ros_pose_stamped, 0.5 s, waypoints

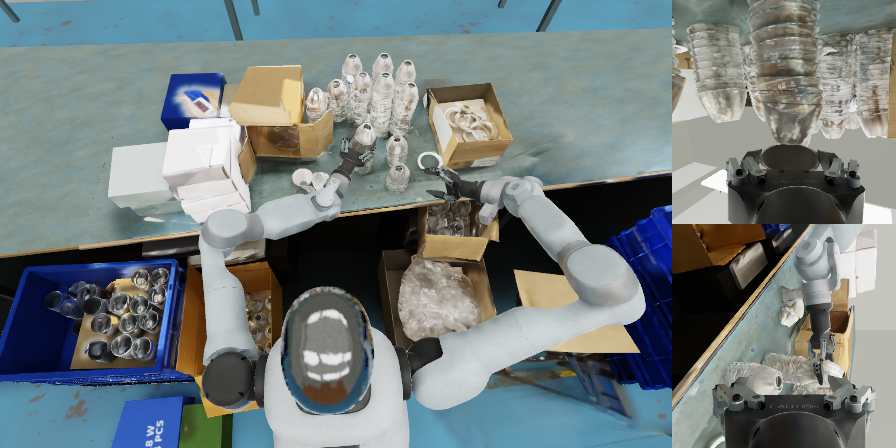R 559 -298 192, 52 74 -43, 26 34 90, 93. L 763 -135 177, 86 -50 9, 49 86 10, 74. Camera -48 -19 1166, 44 0 -90, -4 -100 -2
right_pose: {position: {x: 0.5592, y: -0.2983, z: 0.1915}, orientation: {x: 0.260, y: 0.803, z: 0.512, w: 0.159}}
right_gripper: {position: 0.0928}
left_pose: {position: {x: 0.7635, y: -0.1354, z: 0.1774}, orientation: {x: 0.207, y: 0.642, z: -0.157, w: 0.722}}
left_gripper: {position: 0.0743}

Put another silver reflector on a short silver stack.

right_pose: {position: {x: 0.5591, y: -0.2980, z: 0.1916}, orientation: {x: 0.260, y: 0.803, z: 0.512, w: 0.158}}
right_gripper: {position: 0.0935}
left_pose: {position: {x: 0.7675, y: -0.1336, z: 0.1524}, orientation: {x: 0.208, y: 0.641, z: -0.156, w: 0.722}}
left_gripper: {position: 0.0574}
